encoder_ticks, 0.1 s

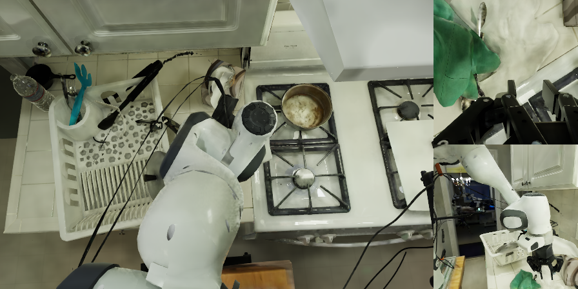R joints 3 14 -23 -135 21 157 85, 521 -197 100, 19 0 -98, 84 -52 16, 37. Camera 254 -98 975, 28 -2 -96, -8 -100 0
2079,2213,1787,517,2292,3838,3010,37

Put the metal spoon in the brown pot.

2123,2195,1789,469,2297,3895,3075,36
